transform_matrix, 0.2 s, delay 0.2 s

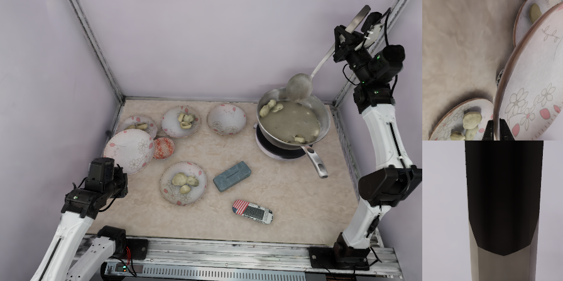R 577 -320 532, 87 41 28, 44 -89 -6, 9. L 218 386 177, 65 2 -76, 76 7 65, 3. Camera -127 42 965, 54 4 -84, 5 -100 -1
right matrix: -0.224 0.444 0.868 0.577 -0.179 -0.894 0.411 -0.320 0.958 -0.064 0.280 0.532; gripper: 0.009
left matrix: -0.066 0.757 0.650 0.218 0.997 0.074 0.015 0.386 -0.037 0.649 -0.760 0.177; gripper: 0.003

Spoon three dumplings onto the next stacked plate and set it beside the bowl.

right matrix: -0.223 0.444 0.868 0.577 -0.179 -0.894 0.411 -0.320 0.958 -0.064 0.278 0.532; gripper: 0.000
left matrix: -0.099 0.812 0.576 0.200 0.995 0.083 0.054 0.423 -0.004 0.578 -0.816 0.129; gripper: 0.000
